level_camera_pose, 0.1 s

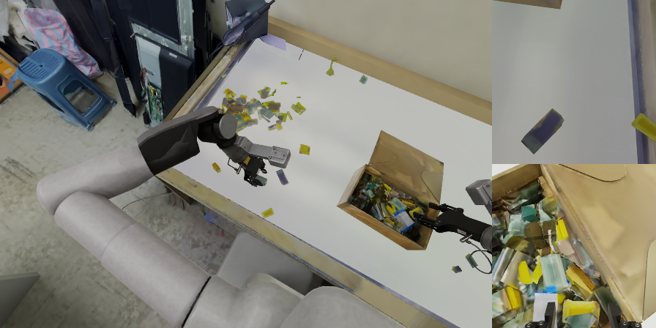R 520 652 103, -25 82 51, 90 0 44, 51. L 54 707 222, 46 86 -20, -40 0 -92, 38. Camera 747, 1 94 35, 100 -1 0
R630663276475582551590500544051 L514677306546586480460500408038

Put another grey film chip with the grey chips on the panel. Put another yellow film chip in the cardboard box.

R630663276475582551590500545052 L513676306546586481464499407039
